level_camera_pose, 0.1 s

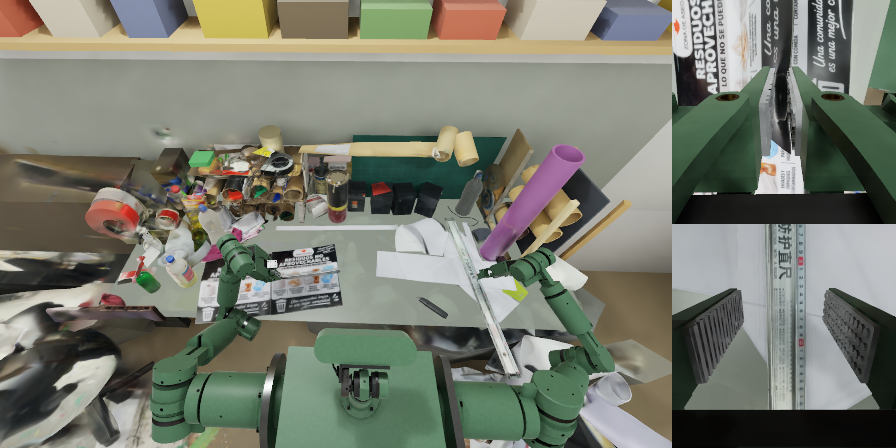R 607 1076 574, -2 95 32, 100 0 7, 54. L -234 1003 538, 22 95 21, 13 18 -97, 8. Camera 1190, -1 79 62, 100 1 0
R652769394498595532600500507054 L441751384522595521513518403008

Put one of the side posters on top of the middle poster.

R652769394498595533600500507056 L443762377523596514513511402000
